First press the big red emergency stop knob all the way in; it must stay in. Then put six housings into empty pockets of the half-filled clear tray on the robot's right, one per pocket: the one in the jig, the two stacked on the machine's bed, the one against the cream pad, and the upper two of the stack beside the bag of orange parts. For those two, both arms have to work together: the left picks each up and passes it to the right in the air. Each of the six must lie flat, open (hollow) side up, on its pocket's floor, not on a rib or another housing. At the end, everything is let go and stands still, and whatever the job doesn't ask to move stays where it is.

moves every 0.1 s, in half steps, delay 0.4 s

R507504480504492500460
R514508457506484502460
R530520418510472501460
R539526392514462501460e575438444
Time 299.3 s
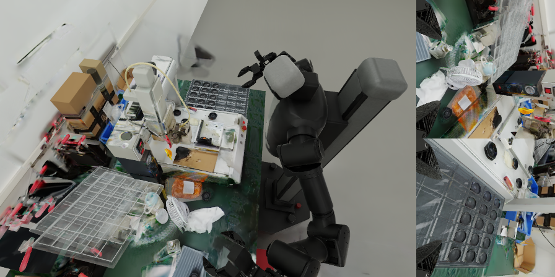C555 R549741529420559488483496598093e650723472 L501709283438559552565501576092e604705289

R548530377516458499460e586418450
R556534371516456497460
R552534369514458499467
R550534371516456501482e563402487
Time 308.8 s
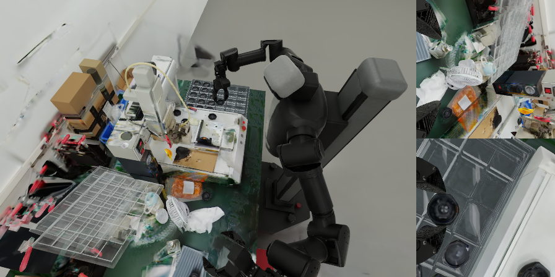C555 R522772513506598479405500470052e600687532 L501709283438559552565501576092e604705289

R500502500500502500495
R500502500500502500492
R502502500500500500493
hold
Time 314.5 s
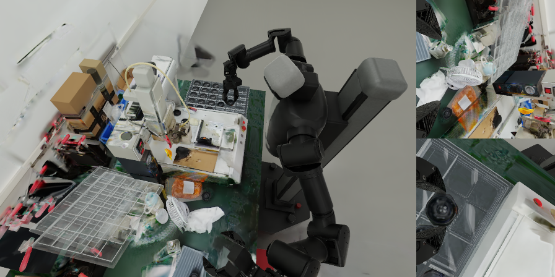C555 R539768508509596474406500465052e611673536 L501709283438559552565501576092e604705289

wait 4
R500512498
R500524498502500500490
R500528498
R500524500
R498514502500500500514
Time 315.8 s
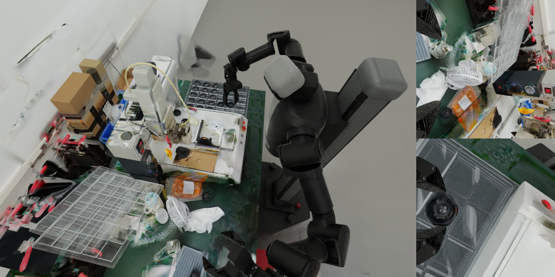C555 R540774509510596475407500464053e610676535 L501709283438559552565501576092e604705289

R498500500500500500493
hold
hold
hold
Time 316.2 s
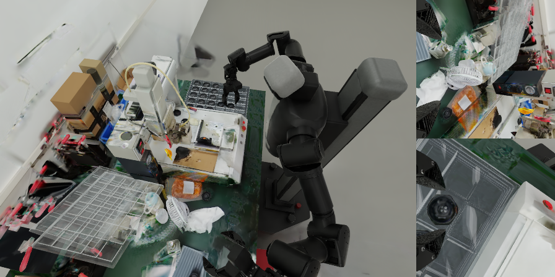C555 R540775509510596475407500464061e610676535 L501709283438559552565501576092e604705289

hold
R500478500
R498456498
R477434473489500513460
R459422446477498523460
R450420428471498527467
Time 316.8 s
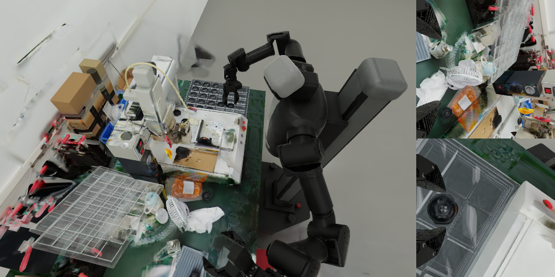C555 R540774508510596475407500464057e610676535 L501709283438559552565501576092e604705289

R444424413468498532485
R437432403466498534494
R435440399464498532500
R433448393464498532500
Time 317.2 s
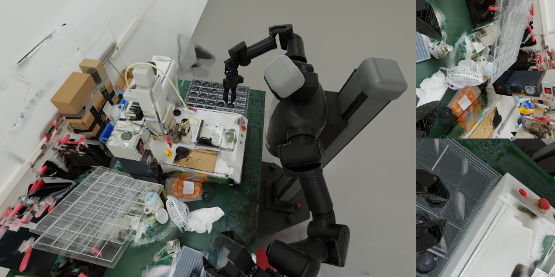C555 R536763502502594466407489465030e611668536 L501709283438559552565501576092e604705289

R428450391464498534500
R430450387462498534500
R428452387462498534500e484624469
R434466387464498534500e482642451
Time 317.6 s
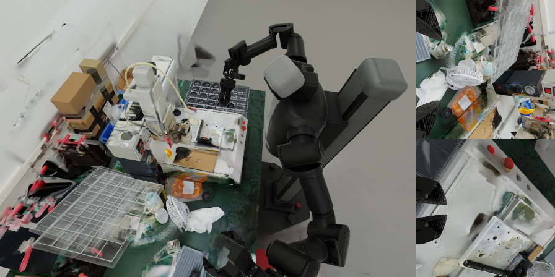C555 R523748483482581444414460470015e611666536 L501709283438559552565501576092e604705289

R438478385462500532500
R448500384461500530500
R456514384463500530500
R472520411473500521500
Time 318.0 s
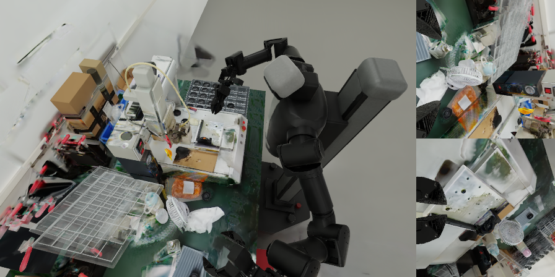C555 R507738456464553423430431485015e607688531 L501709283438559552565501576092e604705289

R481516441483500513500e477558441
R487508475492500506500
R494500494
R496498504
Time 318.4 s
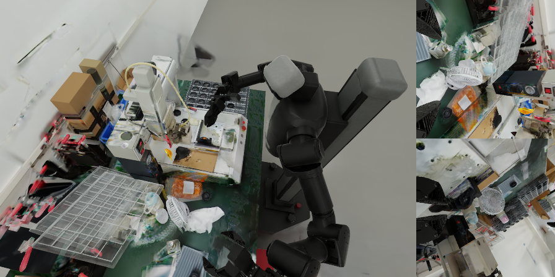C555 R497738433456522413447415505015e602712518 L501709283438559552565501576092e604705289

hold
hold
hold
hold
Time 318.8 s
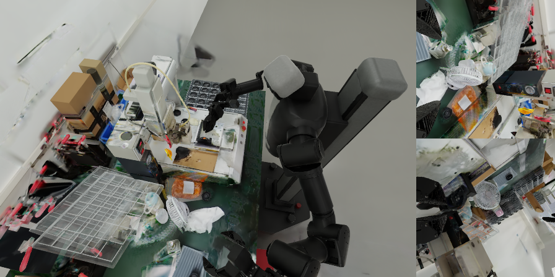C555 R495740428456516412450414509015e599719511 L501709283438559552565501576092e604705289

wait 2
R495504486
R491508472
R488508463
R488508461
R492504466
R497502470
R499502482500500500486
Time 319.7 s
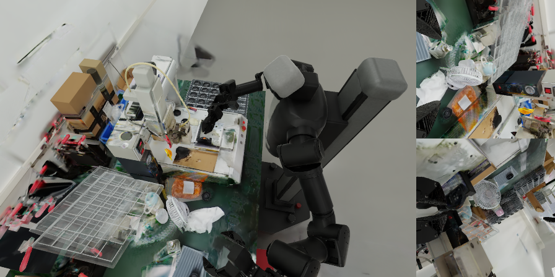C555 R494740425455516412451413509015e598720509 L501709283438559552565501576092e604705289

R502502492498498500486
R502502498498500500491
hold
hold
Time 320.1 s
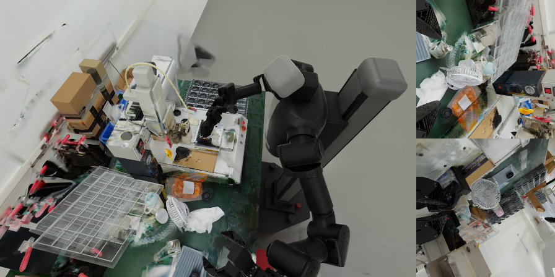C555 R492741419455516412451413510015e596722506 L501709283438559552565501576092e604705289

hold
hold
R500480498
R500460498
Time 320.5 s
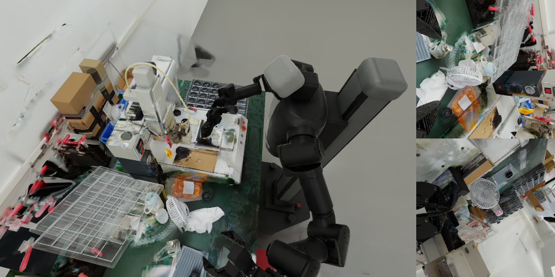C555 R492741418455515412451413510005e596722506 L501709283438559552565501576092e604705289

R505450514506500498496
R509454528510502496496
R521466569524506491496
R535482602537508484496
R538492622543510484496
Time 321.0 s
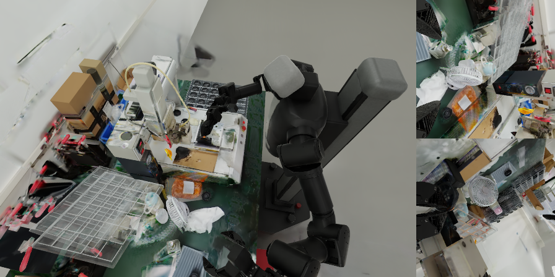C555 R492736419455516412450414510005e597721508 L501709283438559552565501576092e604705289

R540502622545510482496e551410564
R538526622547512480496e545416550
R534536620545512482496
R534548622545510480496
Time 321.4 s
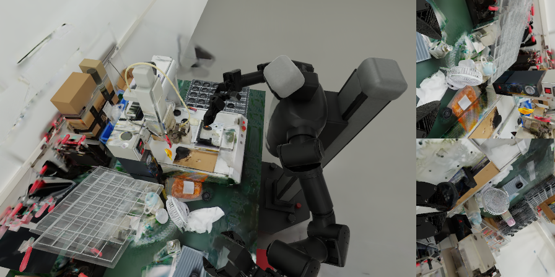C555 R495731432454533418443418499005e603712518 L501709283438559552565501576092e604705289

R532550623545510480496
R532550623545512480496
R534552622545512480496
R534554620545510480496e500462508
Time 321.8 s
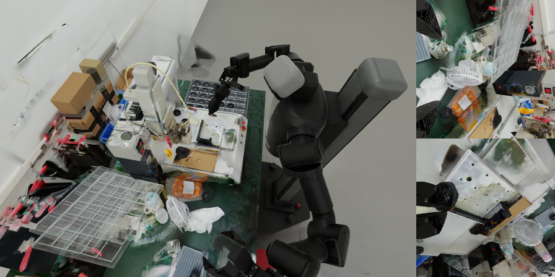C555 R503736457454564438432430479005e612693530 L501709283438559552565501576092e604705289

R534558618545510478496e494486502
R530560615545512480496
R528562615545512480496
R527562605541512480496
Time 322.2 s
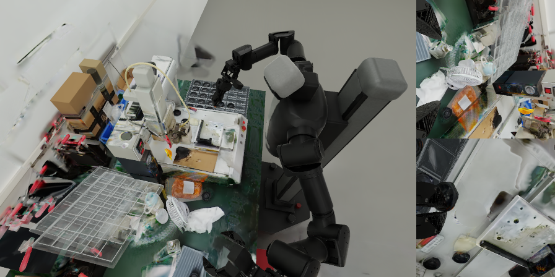C555 R510748486463588471419454464005e614676535 L501709283438559552565501576092e604705289

R525560601539512482496
R518544571527508487496
R512532545518506491496
R503514524510502496496
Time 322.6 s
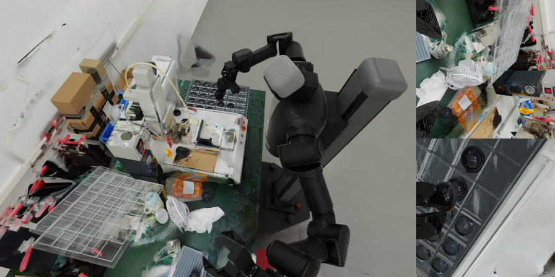C555 R517760511477597505410481460005e612679534 L501709283438559552565501576092e604705289

R502506506
hold
hold
hold
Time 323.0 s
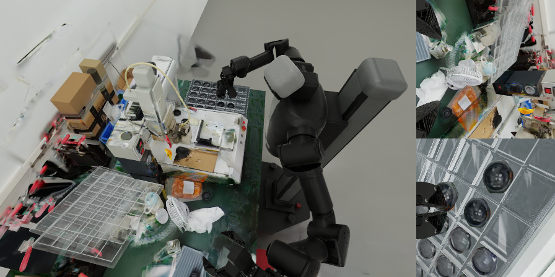C555 R520769525486596524407496463005e610687532 L501709283438559552565501576092e604705289

R500508502500496500496
R500512502502490498496
R502518504502492498496
R500520502502496498496
R502520500
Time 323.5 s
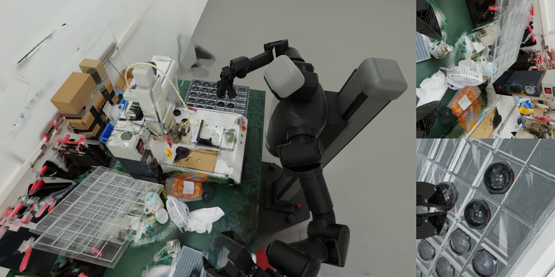C555 R520769525486596525407496463005e610687532 L501709283438559552565501576092e604705289

R500520498
R500512500498500500514
R500504498498500500509
R500500502500500500507
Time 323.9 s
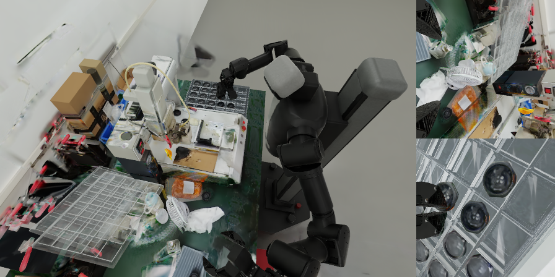C555 R520773526486596526409498458005e610689532 L501709283438559552565501576092e604705289

hold
hold
hold
hold
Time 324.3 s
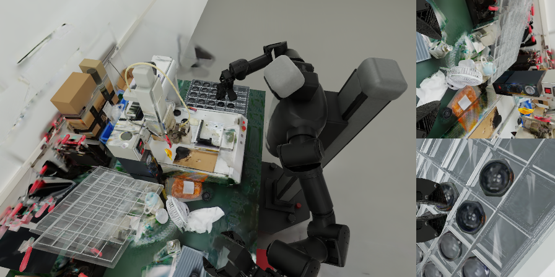C555 R520775525486596525409498458012e610690531 L501709283438559552565501576092e604705289

R498478500
R498456498
R473444471494506500540
R447444447486512499540
R420442420476518499540
R410438412474520497523
R403444403474520497512
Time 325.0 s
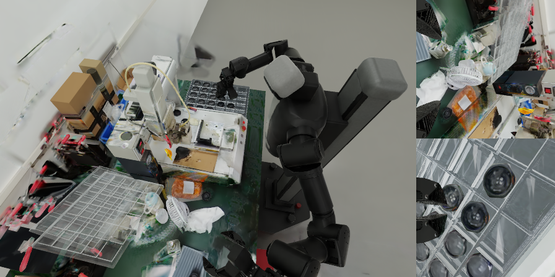C555 R521771525487596525409498458013e610688532 L501709283438559552565501576092e604705289

R401452401474522497505e384520456
R403468399474520497500e388502454
R403478403476520495500
R405492397476520493500
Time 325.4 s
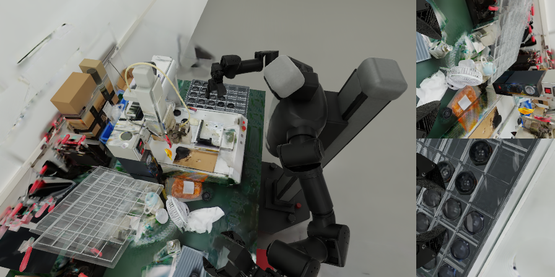C555 R509760512493599513405497469059e596700526 L501709283438559552565501576092e604705289

R403496395474520495500
R407498401476520495500e411478434
R411498406476520495500e417466436
R435498433484514497500
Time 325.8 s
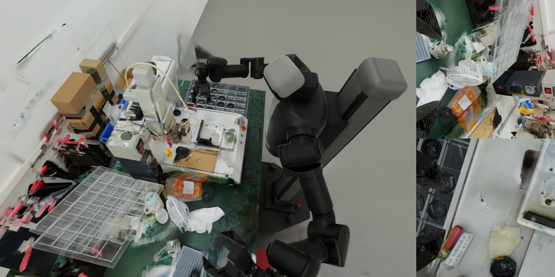C555 R487753489497600493401496488063e571704513 L501709283438559552565501576092e604705289

R456498452490508497500
R479500477496504496500
R494498490e492488500
Re500492508
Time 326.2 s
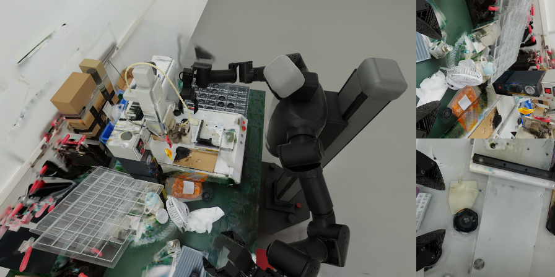C555 R469753470498597476400498502063e554701500 L501709283438559552565501576092e604705289

hold
hold
hold
hold
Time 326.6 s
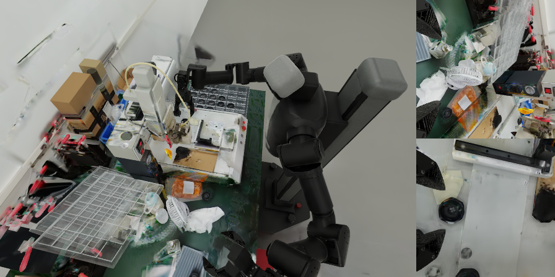C555 R465753465499596472400500505063e549698496 L501709283438559552565501576092e604705289

hold
R500502498500508500500
R500506498500516500500
R500516494500528502500
R500520492498538502500e510510503
R501520488498540500500e506508502
R502520496502538498500
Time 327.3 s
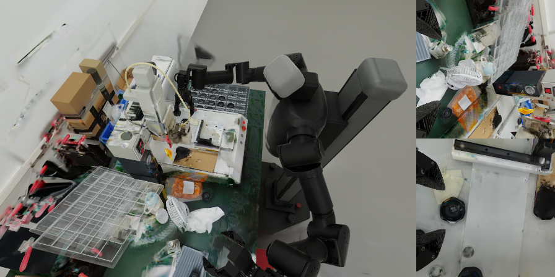C555 R464753465498596473400500510063e550698496 L501709283438559552565501576092e604705289

R500520490500524500500
R501522488500514500500
R500524492500508500500
R498524490e500500498
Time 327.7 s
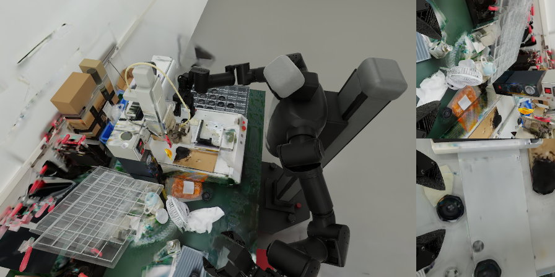C555 R464757465490596474407500537063e551701496 L501709283438559552565501576092e604705289

R500518496500500500477e498494506
R500506504502500500477
R500500504500500500482
R500500500500500500491
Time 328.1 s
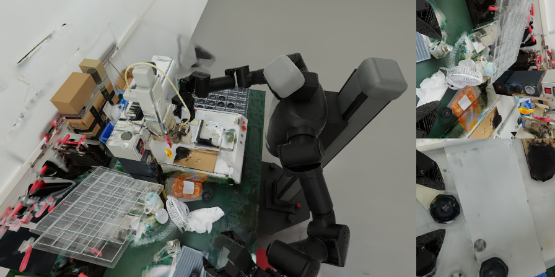C555 R464761462487596475411500546063e551703494 L501709283438559552565501576092e604705289

R500500502500500500491
R500500500500500500491
hold
R500478504 L499518518500504500471
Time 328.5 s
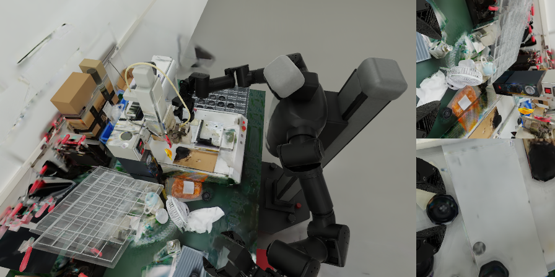C555 R464762462487596475411500546050e551702494 L501709283438559552565501576092e604705289

R500456506 L498536536498510500471
R507440516500498502490 L496568570498518498476
R517436521500496502490 L493590594498524496490e525510517
R548462546502484500490 L493602608498526496500e525508517
R577488564502472500490e569484593 L499608608496528494500
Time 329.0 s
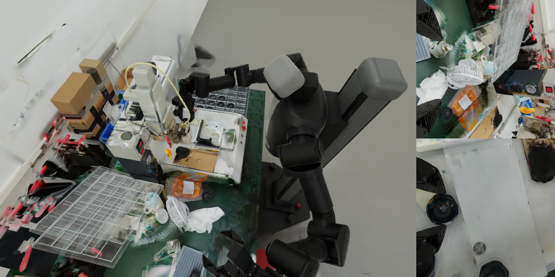C555 R464761462488596475411501546050e551702495 L501710283438559553565501576088e605705290

R602508581500470500490e595484603 L500608612498528496500
R608508587502468500490 L498608612498528496500
R610510585502468500490 L498608612498528496500
R608508585500468500490 L497606608498528496500
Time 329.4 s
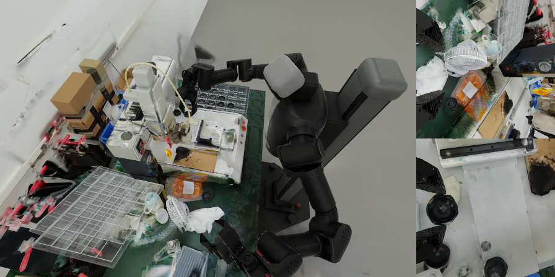C555 R471750469489596474407500537050e556697505 L499729302449561560577502564064e608709293

R608514585500468498490 L499612602498528494500
R606518585502470498490 L501616596498526494500
R606530583502470498490 L504618586498526496500
R606538583502470498490 L508620578498526496500
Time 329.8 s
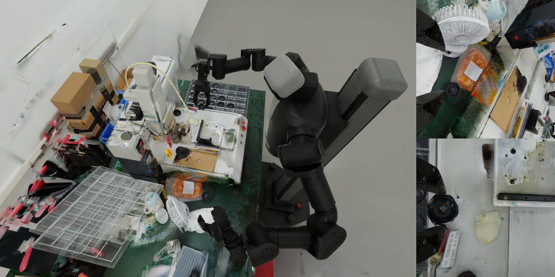C555 R493751485495596472401499514050e577693523 L498750324462564567588503547064e607712296

R606548585502470498490 L507594556500518496500
R604552585502470498490 L506566538500512496500
R602552581502472496490 L501532516498506498500
R600552577502472496490 L498510504
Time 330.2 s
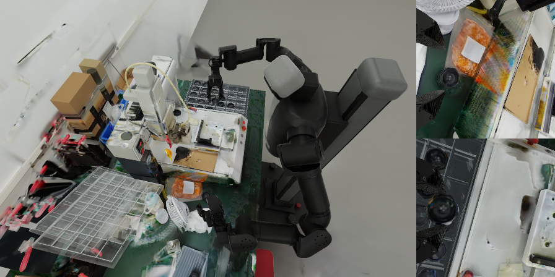C555 R514755501502596473401499489050e597684533 L498773342476566571595502530064e599715296

R575538558500480496490
R552528541500488496490
R523514519
R510506507
